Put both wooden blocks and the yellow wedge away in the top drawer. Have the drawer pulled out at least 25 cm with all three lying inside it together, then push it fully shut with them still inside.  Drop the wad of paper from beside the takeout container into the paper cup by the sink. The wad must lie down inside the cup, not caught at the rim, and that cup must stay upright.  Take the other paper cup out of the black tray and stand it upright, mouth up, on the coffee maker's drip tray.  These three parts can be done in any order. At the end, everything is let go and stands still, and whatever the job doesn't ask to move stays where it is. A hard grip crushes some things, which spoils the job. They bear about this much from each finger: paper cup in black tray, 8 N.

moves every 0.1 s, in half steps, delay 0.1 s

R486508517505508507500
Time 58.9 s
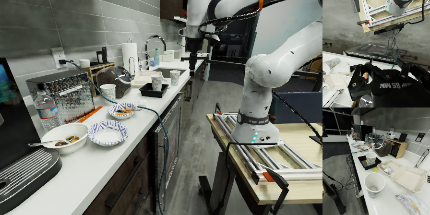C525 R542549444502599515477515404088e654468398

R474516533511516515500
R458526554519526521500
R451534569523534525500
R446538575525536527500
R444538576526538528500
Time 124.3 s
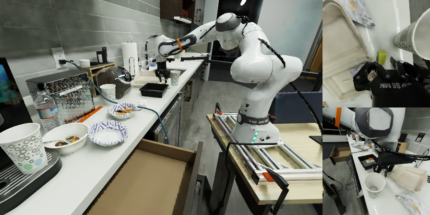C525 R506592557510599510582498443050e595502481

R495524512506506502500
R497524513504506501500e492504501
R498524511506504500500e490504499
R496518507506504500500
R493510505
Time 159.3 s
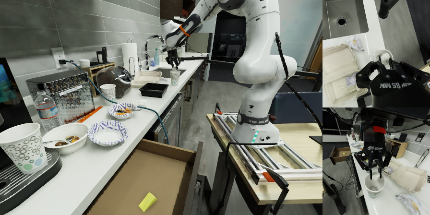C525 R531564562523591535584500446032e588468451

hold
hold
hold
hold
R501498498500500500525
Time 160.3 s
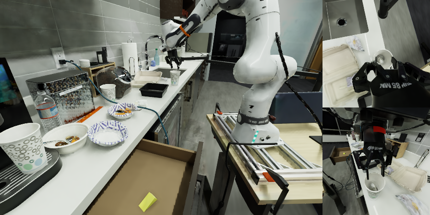C525 R530564562523591535584500445057e588468450

hold
hold
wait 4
R472496489493492502487
R445494478486484504487
R433492474483480504489
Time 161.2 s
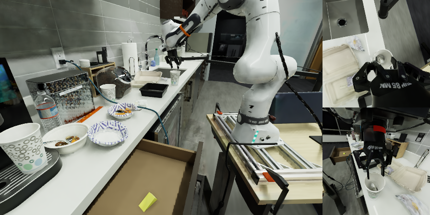C525 R529564561522591535584500446050e588468450

R419494472478476504500
R414498471475474505500
R407504472472472505500
R402514473469470505500
R398522475469468505500
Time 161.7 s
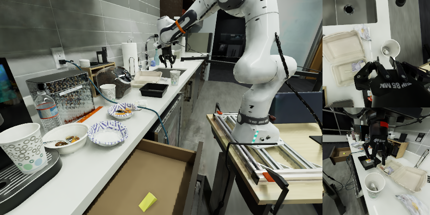C525 R515561555515594529591499459044e586470451

R399526476468468507500
R399532476468468507500
R399536476468468507500
R401538477469470508500
R425530485475478507500
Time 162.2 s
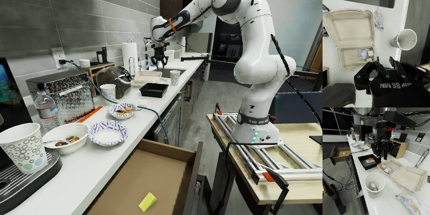C525 R499564549508598518597497476044e581476457

R435530489476480506500
R443528490476480506500
R445528490478480504500
R451526489479484506500
R455524490482486506500
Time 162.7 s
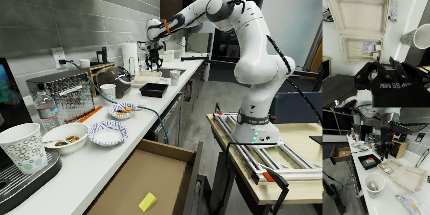C525 R489568546504599510599497487044e577483462

R463520491483488504500
R467516492483488504500
R470516492483488504500
R473516492483488504500
R473516492486490504500
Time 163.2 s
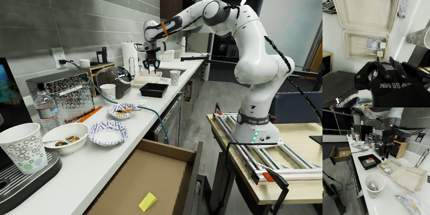C525 R484571544502600506600498492044e574487464

R474516493486490504500
R480512493487492502500
R484510494487494502500
R490508496487494502500
R491508498490494502500
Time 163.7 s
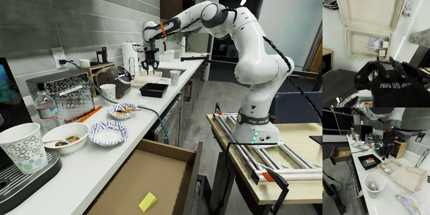C525 R481572544502600504600499494044e572489465

R493508496490494502500
R493508496490496502500
R491506498492496503500
R493502502495498503500
R495500503
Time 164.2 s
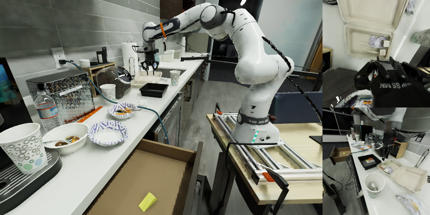C525 R481573543501600500600499496044e572491466

R497498503
hold
hold
hold
hold
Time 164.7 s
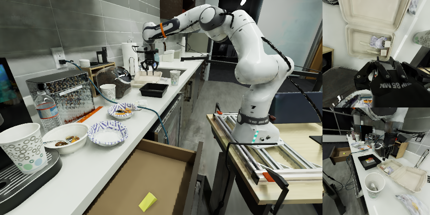C525 R480573543500600499600500497044e571492467

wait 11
R508518499
R516538500
R519554503501498498500
R516562506
R509560508
R502556510
